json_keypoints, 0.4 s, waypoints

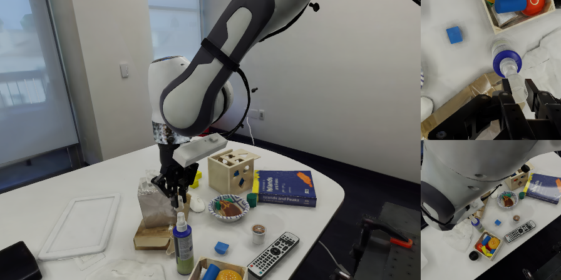R 588 147 230, 0 0 -100, 2 100 0, 23. Camera 157 512 604, 61 -70 -36, -76 -65 -4
{"arm": {"points": [587.8, 147.0, 350.3, 587.2, 125.7, 230.2, 588.0, 168.4, 230.3]}}

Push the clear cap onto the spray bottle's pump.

{"arm": {"points": [583.7, 145.9, 334.3, 583.1, 136.0, 214.3, 583.3, 156.0, 214.3]}}
